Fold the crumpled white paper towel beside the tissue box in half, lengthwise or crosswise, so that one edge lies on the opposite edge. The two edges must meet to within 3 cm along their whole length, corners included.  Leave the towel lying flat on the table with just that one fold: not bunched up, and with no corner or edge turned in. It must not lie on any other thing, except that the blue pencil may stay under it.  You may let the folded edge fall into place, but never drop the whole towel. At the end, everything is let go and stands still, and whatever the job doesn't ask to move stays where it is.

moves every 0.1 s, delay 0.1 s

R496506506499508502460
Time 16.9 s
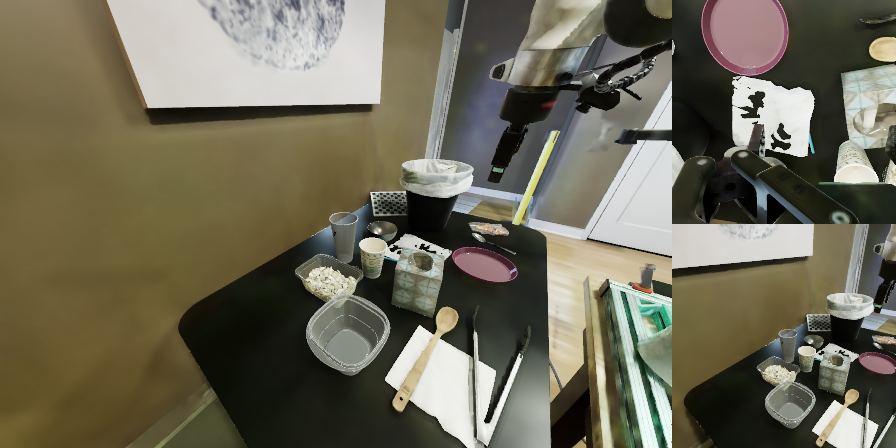C528 R592537368504598520435518426084e669441270

R491513512498516504460
R488519518498523505460
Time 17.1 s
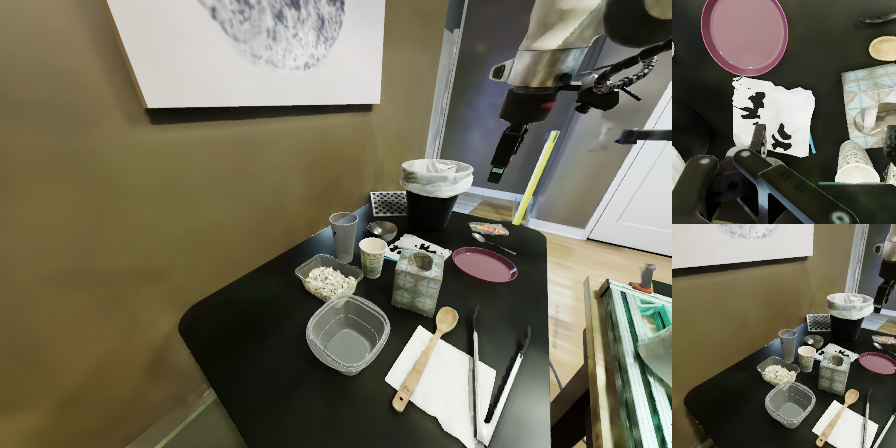C528 R591538368504598519433517428077e668441271

R485523522497526505464
R484525525497527505474
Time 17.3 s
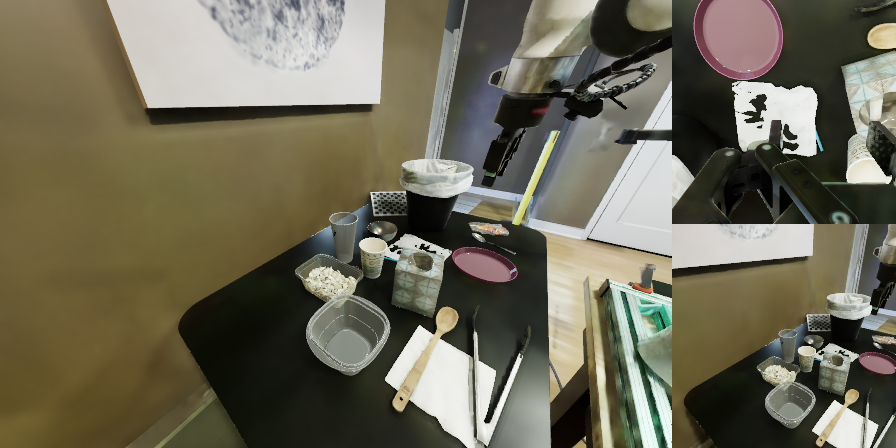C528 R591541370503598518425514436057e665440273

R483525526497528505484
R483526526497528505494
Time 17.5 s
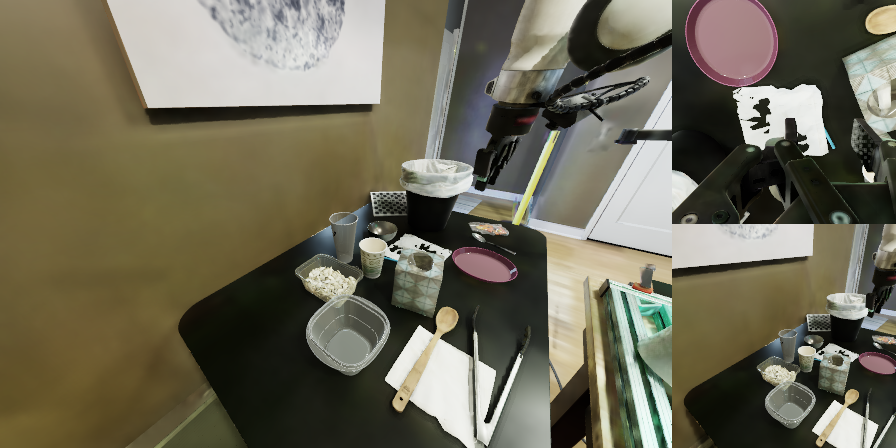C528 R589544373503599516416511446039e661438277

R484526525497529504500
R485527525497529504500
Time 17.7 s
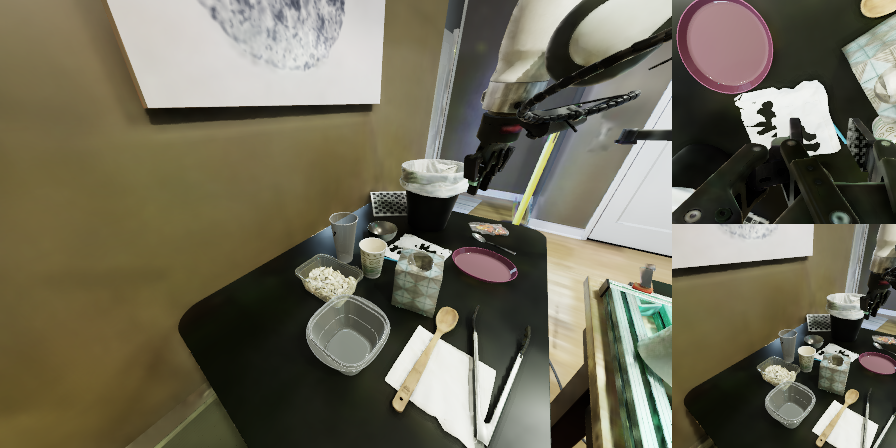C528 R588548376502599515409509458036e656436281

R485528525497529504500
R486529525497529504500
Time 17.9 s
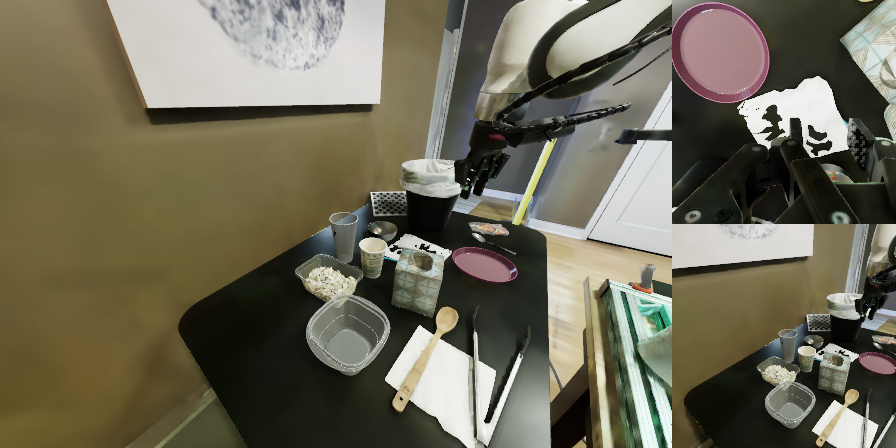C528 R586553379503599513404506472036e652435286

R487531525497528504500
R488532524497528504500
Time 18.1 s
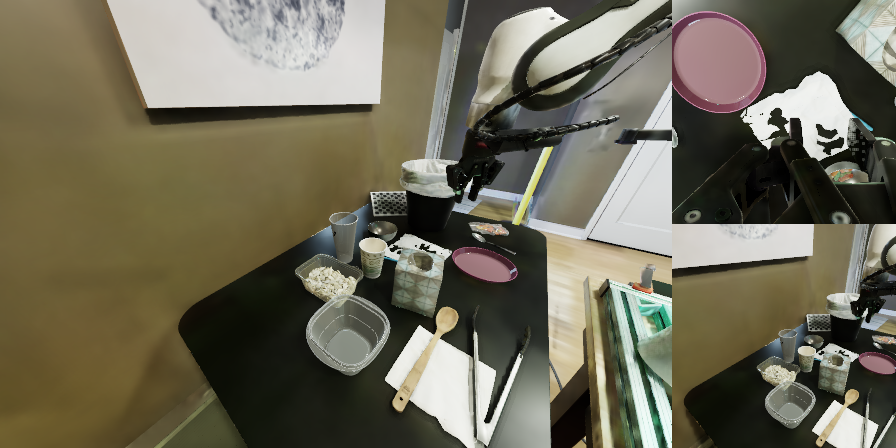C528 R585557382502599512401504485036e648434291

R489533523497529504500
R490534523497529504500
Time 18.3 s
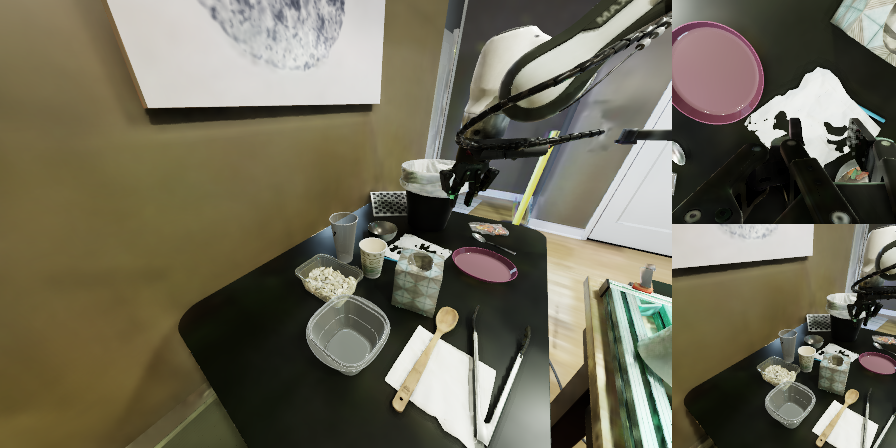C528 R584562384502599510400502499036e644434297

R491535523497529503500
R492536522497529503500
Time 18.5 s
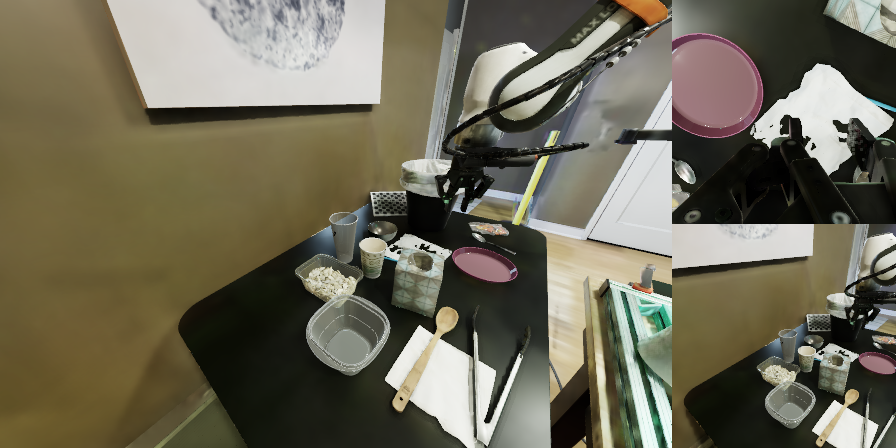C528 R584568388502600508401500517036e640435304

R493537521497529503500
R494538521498529503500
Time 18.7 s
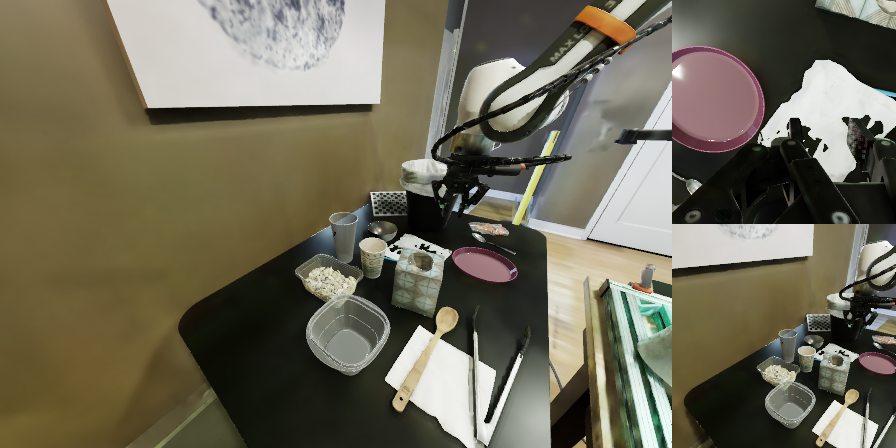C528 R584572390501600507404499527036e637436308

R495538520498529503500
R498540520498528502500
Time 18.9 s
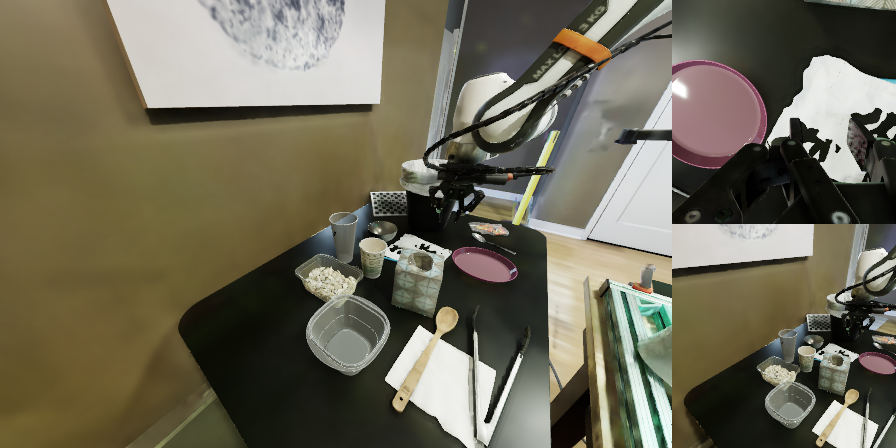C528 R583577392501600506409499541036e635437313

R500542520497528502500
R502545520498522501500
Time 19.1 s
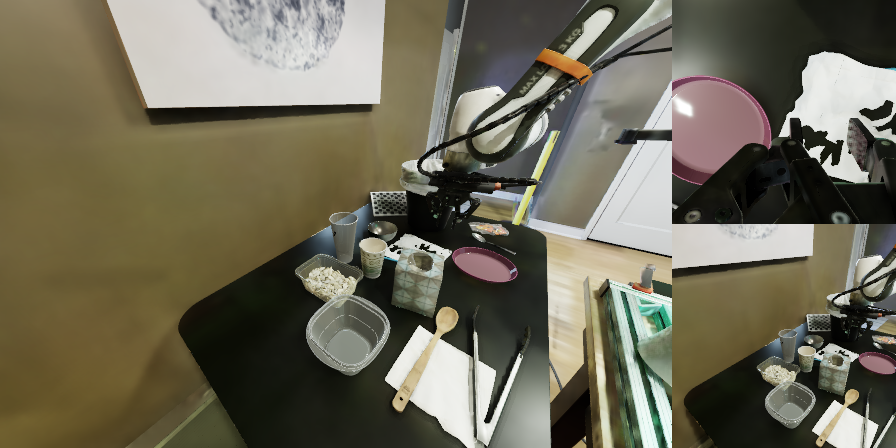C528 R583583393501600504415498553036e632439319

R504548520498516501500
R505548519498511501500
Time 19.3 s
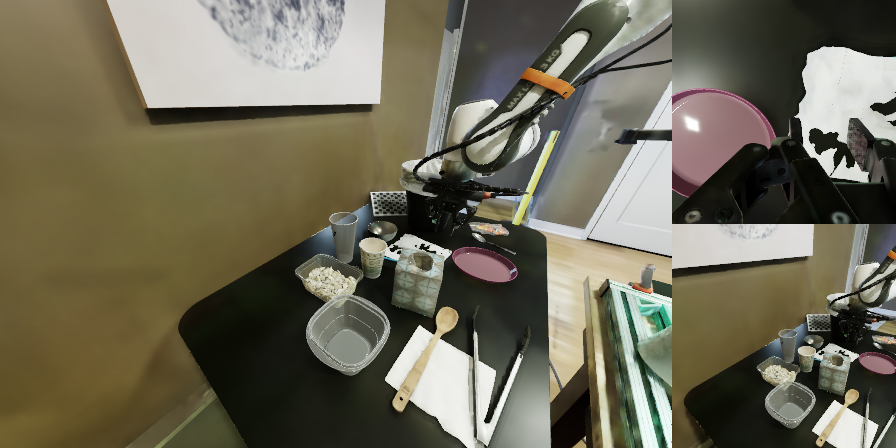C528 R584589395501600503421498562036e629442324

R503538516498507501500
R503533514499506500500
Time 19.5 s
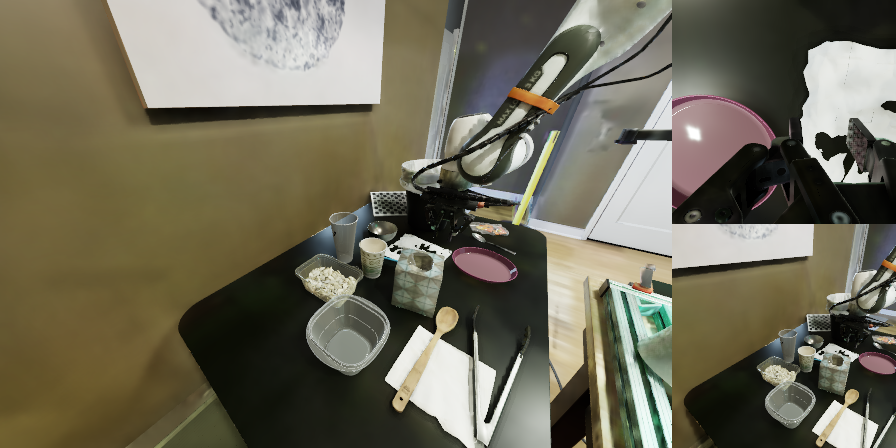C528 R585596397500600502424499565036e627445330

R503527513499505500500
R502523511499505500500
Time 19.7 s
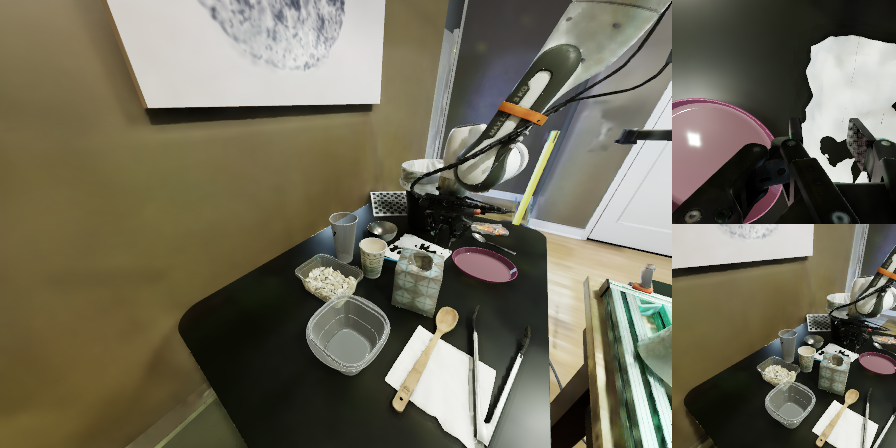C528 R586601398501600501426500567036e625448334

R502520510500504501500
R502517509500504501500
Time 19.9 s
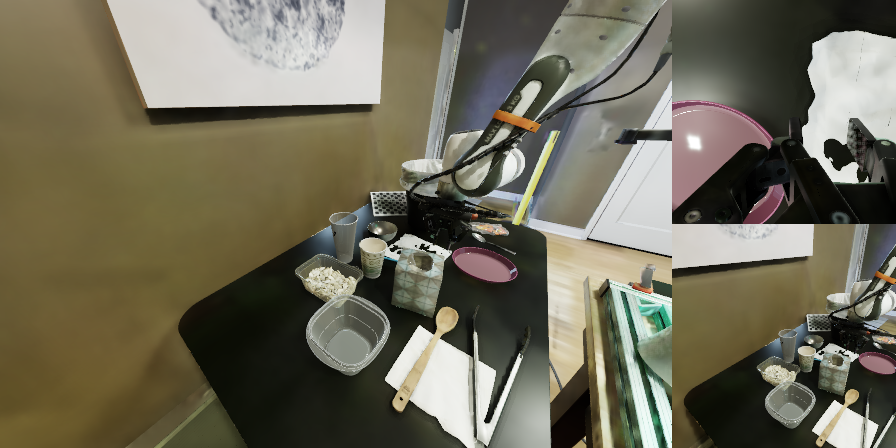C528 R587605399501600500427500568036e624450337

R502514508500503501500
R502512507500503500500
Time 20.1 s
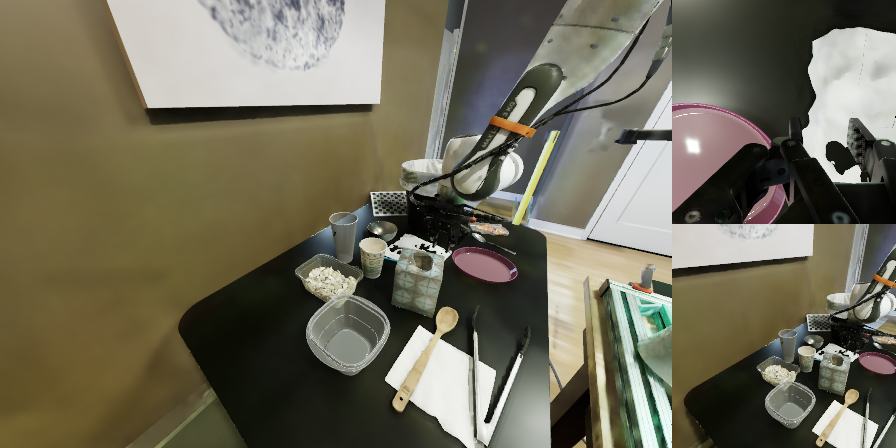C528 R587607400500600500428500569036e623451339

R501510507
R501510507
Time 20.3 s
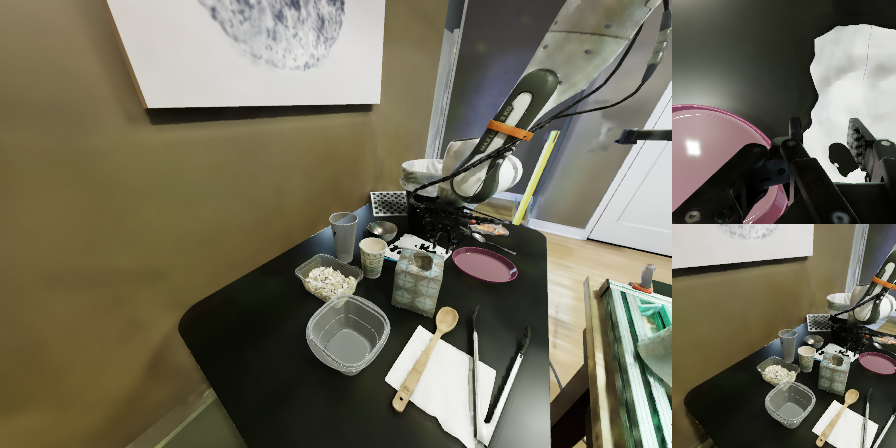C528 R588609400500600500428501569036e623452340

R501510507500503500500
R501507506
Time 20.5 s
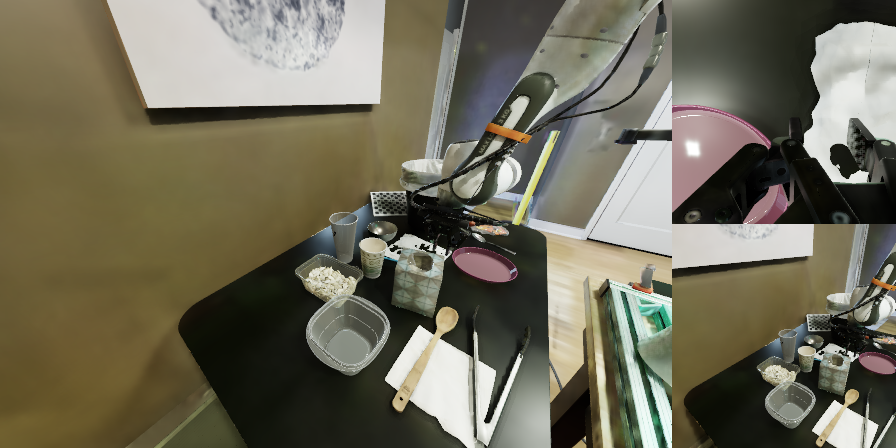C528 R588610400501600500428501570036e623453341

R500505506
R499502505
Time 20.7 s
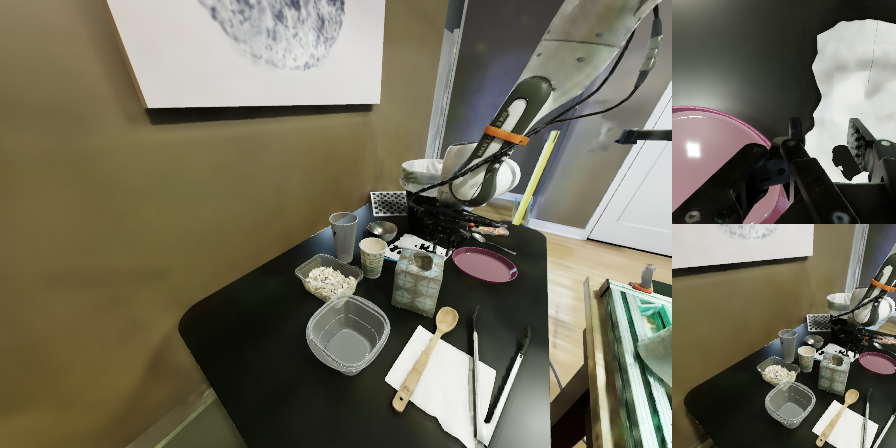C528 R589612400501600499429501570036e622454342

R499500505
R499500505
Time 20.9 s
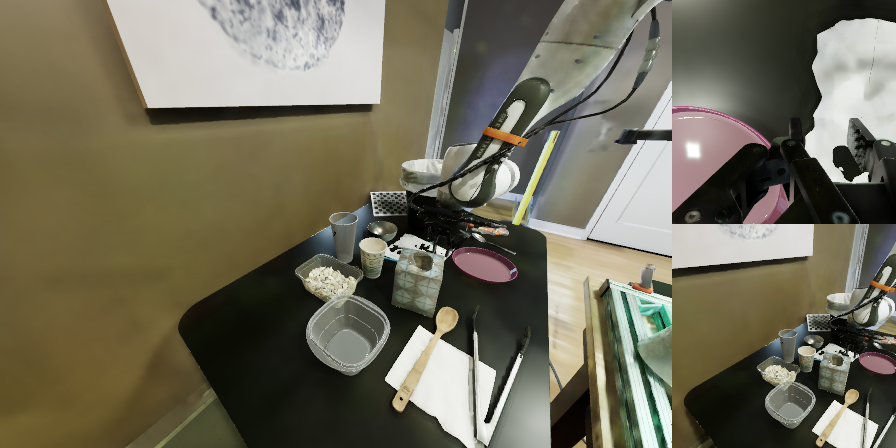C528 R589612400501600499429501570036e622454342

R499500504
R499500504
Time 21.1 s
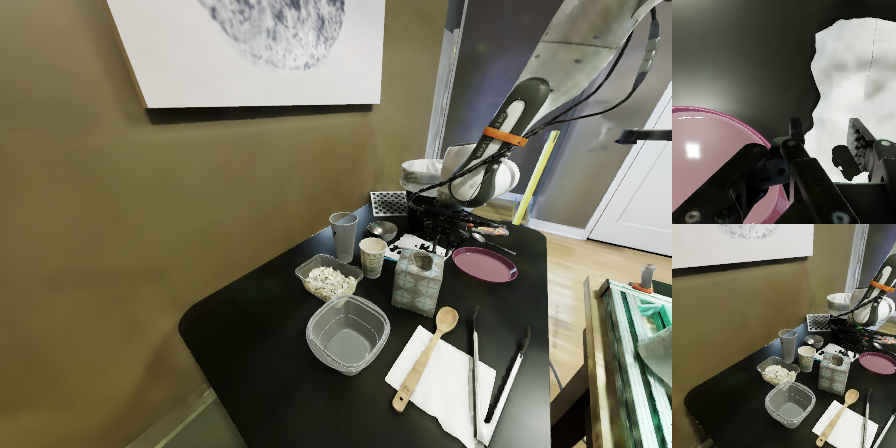C528 R589612401501600499429501571036e622454342

R499500502
hold
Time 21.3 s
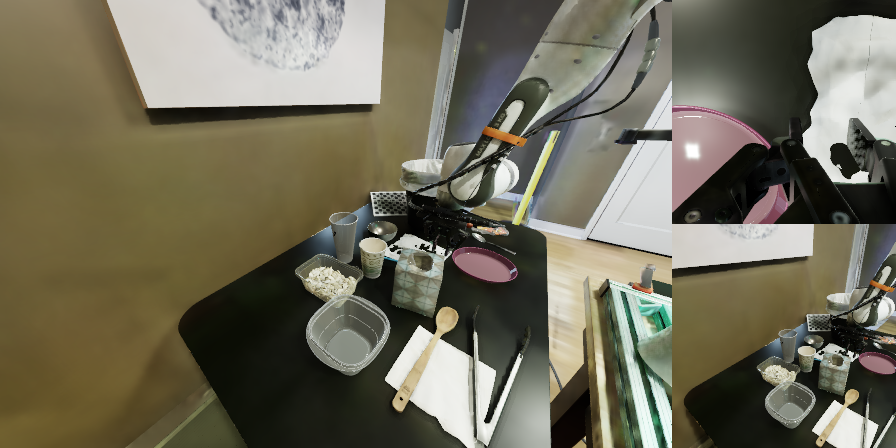C528 R588612401500600500430501571036e622454343

hold
hold
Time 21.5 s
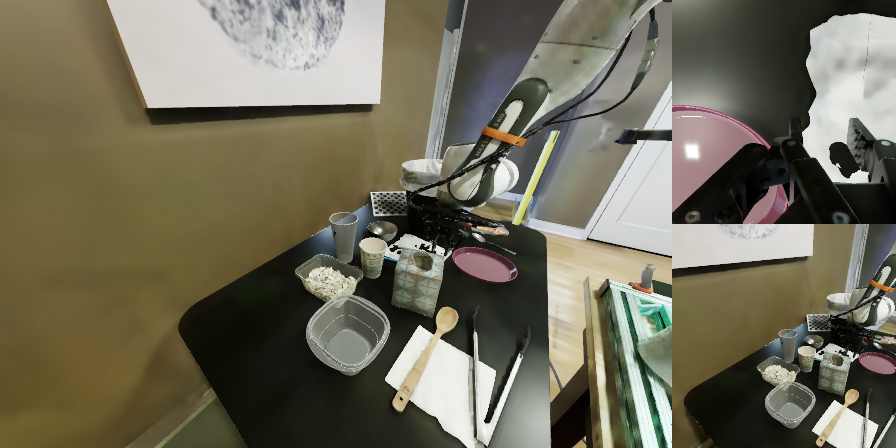C528 R588612402500600500430501571036e622455343

hold
R499515499
R498530499
R498533499
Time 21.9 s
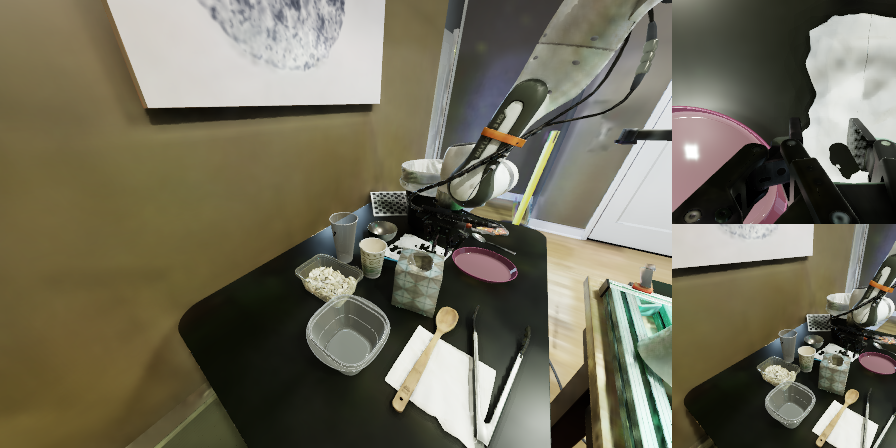C528 R588613402500600500430500571036e621455343

R498532499
R498527501
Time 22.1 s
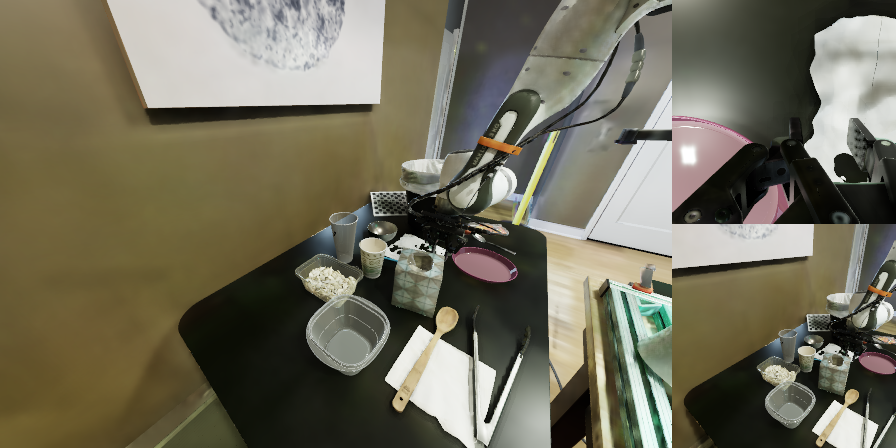C528 R588618401500600500430500571036e620458346

R498516502
R498508503
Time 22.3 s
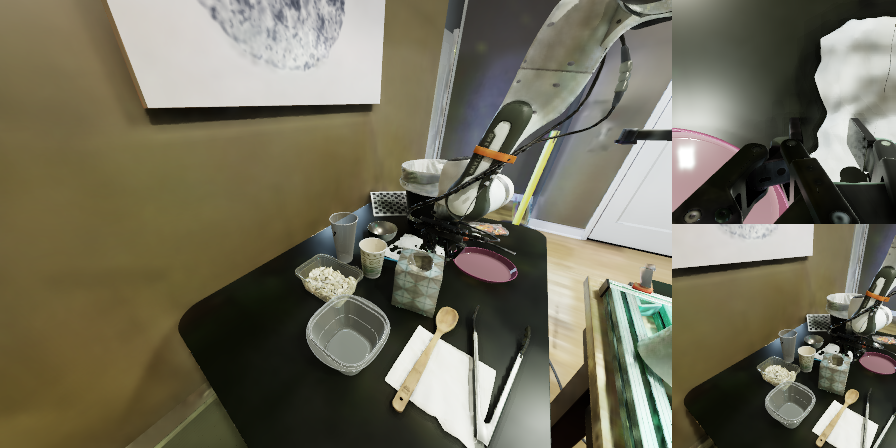C528 R588622401500600499430501571036e618461348

R499502502
R499500502
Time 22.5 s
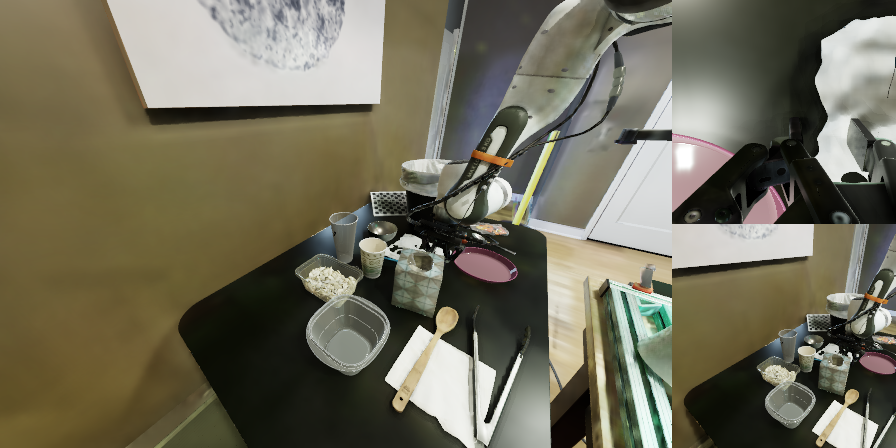C528 R588624401500600499430501571036e618462349

R499499501500499500464
R499499500500499500464
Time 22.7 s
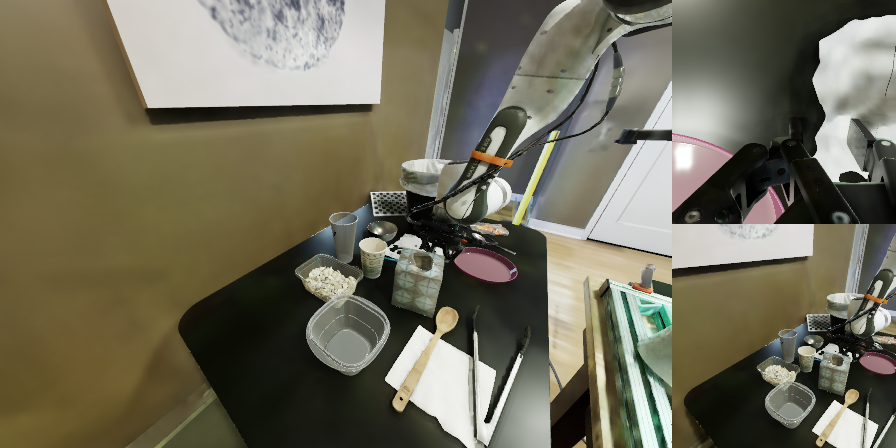C528 R588624401500600500430501571035e618463349

R500499499500499500466
R500499499500499500477
